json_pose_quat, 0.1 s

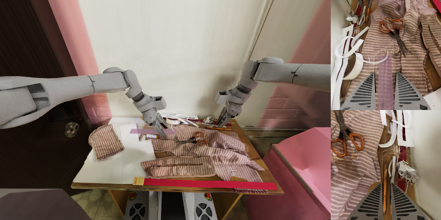R 344 -281 39, 12 17 -98, 99 -11 10, 19. L 297 34 32, 1 -47 -88, -99 11 -7, 54. Base. Camera -231 26 549, 81 1 -58, 0 -100 0
{"right": {"position": [0.344, -0.281, 0.039], "rotation": [0.024, -0.739, -0.665, -0.104], "gripper": 0.019}, "left": {"position": [0.297, 0.034, 0.032], "rotation": [0.156, 0.640, -0.729, 0.187], "gripper": 0.054}, "base": [0.000, 0.000, 0.000]}

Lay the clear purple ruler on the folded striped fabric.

{"right": {"rotation": [0.024, -0.739, -0.665, -0.103]}, "left": {"position": [0.298, 0.034, 0.034], "rotation": [0.155, 0.640, -0.729, 0.186], "gripper": 0.055}}
